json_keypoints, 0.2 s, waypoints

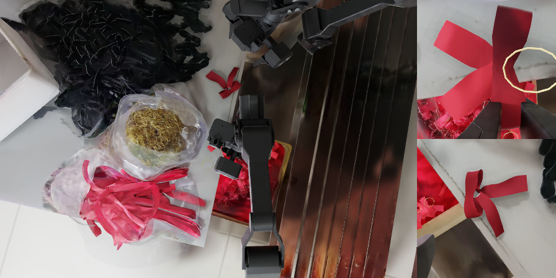R 176 -264 158, 28 39 -88, 81 -59 -1, 86. L 154 -48 44, 26 -1 -97, -16 -99 -3, 7. Camera 182 84 1322, 2 -10 -99, -97 -23 0
{"right": {"points": [142.8, -311.5, 263.0, 133.3, -232.9, 158.4, 218.8, -295.4, 157.3]}, "left": {"points": [123.3, -45.8, 160.3, 152.3, -61.1, 44.1, 156.6, -34.0, 44.8]}}

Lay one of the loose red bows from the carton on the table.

{"right": {"points": [142.7, -311.5, 263.1, 133.2, -233.0, 158.4, 218.8, -295.5, 157.4]}, "left": {"points": [141.4, -57.7, 160.6, 171.1, -69.7, 44.6, 174.4, -49.9, 45.1]}}
